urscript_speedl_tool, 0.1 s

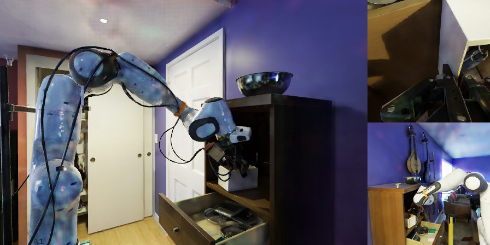R 250 215 748, 42 86 29, -29 -17 94, 7. Camera 513, 0 0 100, 100 -1 0

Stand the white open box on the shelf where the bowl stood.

speedl(in_tool([0.000, 0.000, 0.000, 0.00, 0.03, 0.00]), a=5)
rq_move(233)
